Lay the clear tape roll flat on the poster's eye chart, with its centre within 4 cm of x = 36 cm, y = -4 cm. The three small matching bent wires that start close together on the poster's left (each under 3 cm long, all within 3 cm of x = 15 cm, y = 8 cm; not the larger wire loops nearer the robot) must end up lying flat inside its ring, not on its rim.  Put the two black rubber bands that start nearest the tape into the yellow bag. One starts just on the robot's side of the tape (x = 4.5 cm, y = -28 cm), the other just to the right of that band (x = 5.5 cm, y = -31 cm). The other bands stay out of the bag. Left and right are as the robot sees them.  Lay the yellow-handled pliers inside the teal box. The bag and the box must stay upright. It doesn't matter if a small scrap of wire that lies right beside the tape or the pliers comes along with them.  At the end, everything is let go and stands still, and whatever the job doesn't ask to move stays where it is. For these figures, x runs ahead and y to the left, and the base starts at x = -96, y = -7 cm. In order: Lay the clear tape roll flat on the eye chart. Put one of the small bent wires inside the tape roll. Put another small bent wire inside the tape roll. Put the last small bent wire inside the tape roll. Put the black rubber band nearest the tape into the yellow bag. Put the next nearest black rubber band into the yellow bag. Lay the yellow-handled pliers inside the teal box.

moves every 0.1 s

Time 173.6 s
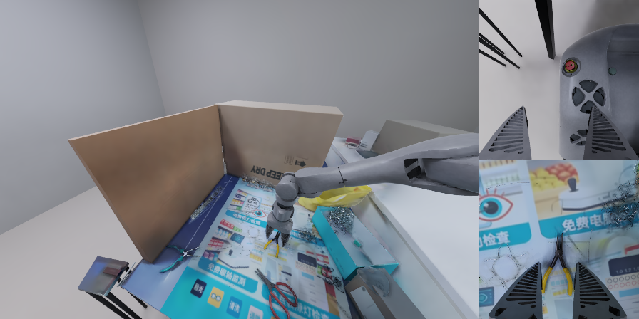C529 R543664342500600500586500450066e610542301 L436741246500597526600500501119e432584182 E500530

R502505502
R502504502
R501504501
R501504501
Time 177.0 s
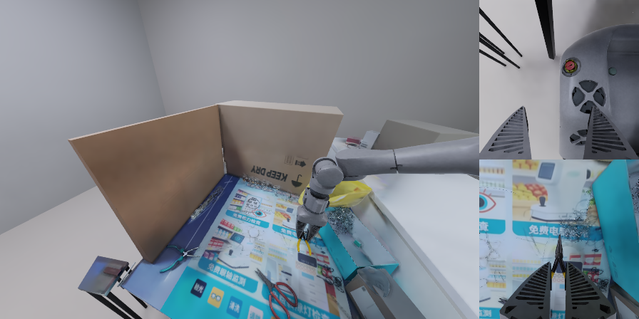C529 R572645335500600496597499475027e625528283 L436741246500597526600500501119e432584182 E500530

R548465496500488501490
R548466494499488501490e511484475
R548466493499489501490e507482480
R546460502501488500490
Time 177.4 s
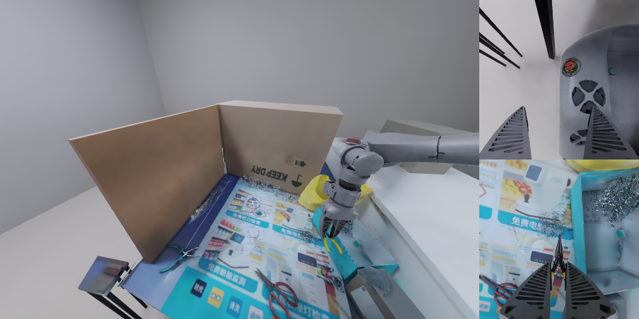C529 R592632331500600493600499492027e629524273 L436741246500597526600500501119e432584182 E500530

R545463499501488501490
R546467494499488501490
R536473495499491501490e501490493
R528479497500494501490e500483497
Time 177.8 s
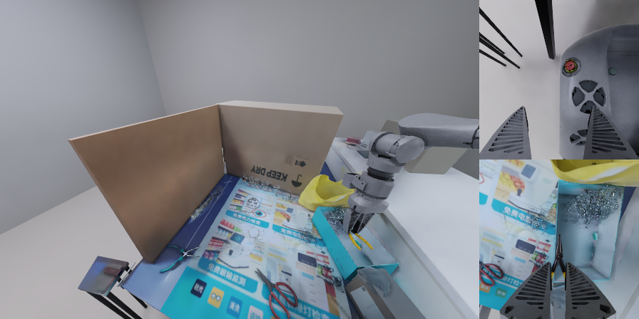C529 R608622327500600491600501507027e631522269 L436741246500597526600500501119e432584182 E500530

R515485502501496500490
R504490505
R500497502
hold
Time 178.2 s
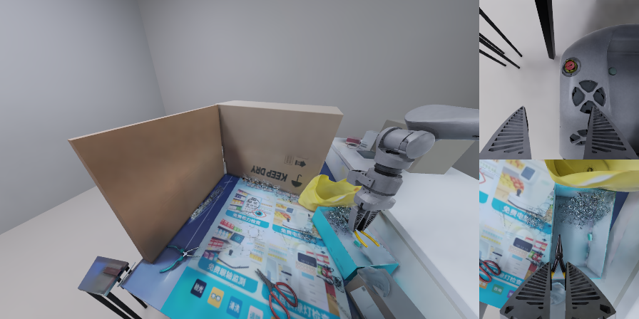C529 R611619328501600492600500510027e631519269 L436741246500597526600500501119e432584182 E500530

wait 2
R503504501
R506510501
R508514499
R508514498e500500499
